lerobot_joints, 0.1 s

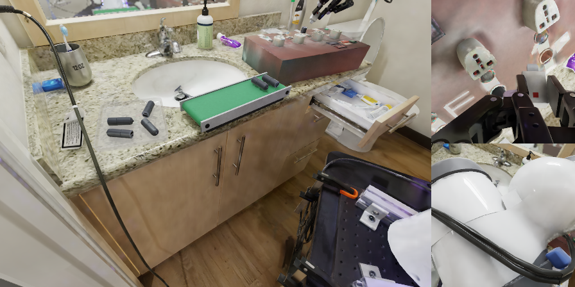R joints -76 26 11 -95 32 129 -20, 625 371 179, -1 52 -86, -39 79 48, 23. Camera -309 314 354, 65 30 -70, 45 -89 4
{"j1.pos": -75.8, "j2.pos": 25.6, "j3.pos": 10.5, "j4.pos": -95.3, "j5.pos": 32.2, "j6.pos": 129.3, "j7.pos": -20.2, "grip.pos": 27}

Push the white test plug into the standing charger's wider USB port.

{"j1.pos": -75.8, "j2.pos": 26.6, "j3.pos": 12.0, "j4.pos": -95.4, "j5.pos": 31.9, "j6.pos": 136.1, "j7.pos": -34.0, "grip.pos": 0}
